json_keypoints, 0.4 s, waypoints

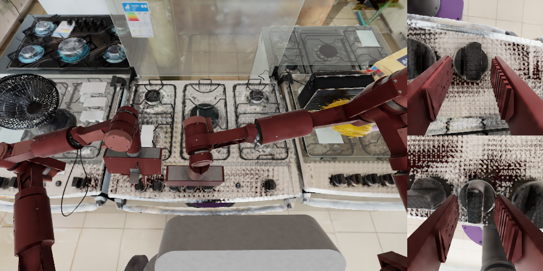R 287 79 54, 8 12 -99, 1 -99 -12, 30. L 296 264 56, -30 14 -94, -1 99 15, 33. Camera 113 37 756, 46 0 -89, -1 -100 0
{"right": {"points": [277.9, 64.2, 172.7, 286.9, 104.0, 57.1, 287.4, 54.2, 50.9]}, "left": {"points": [332.0, 246.3, 169.2, 296.0, 289.8, 60.0, 296.4, 237.5, 51.9]}}

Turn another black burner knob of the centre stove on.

{"right": {"points": [277.8, 65.5, 157.0, 281.4, 96.9, 40.0, 291.9, 64.7, 36.6]}, "left": {"points": [327.3, 248.7, 154.6, 285.8, 282.2, 45.7, 296.3, 250.0, 37.3]}}
